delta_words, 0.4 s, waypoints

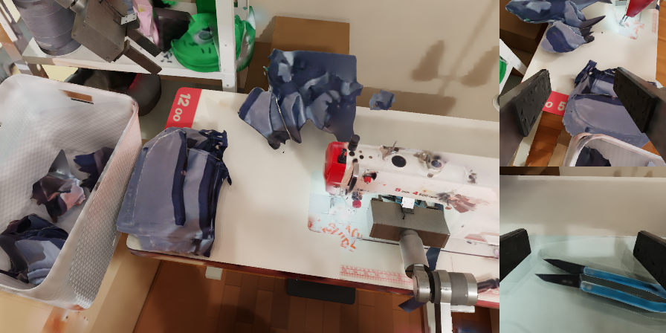R 380 908 489, 16 41 90, 99 -1 -17, 94. L -210 627 661, 63 77 -2, 14 -14 -98, 58. Camera 930, 0 85 52, 100 0 0

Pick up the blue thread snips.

R right 2 down 8 away 14 tipaway 0 L left 3 down 4 away 1 tipaway 0 open 1
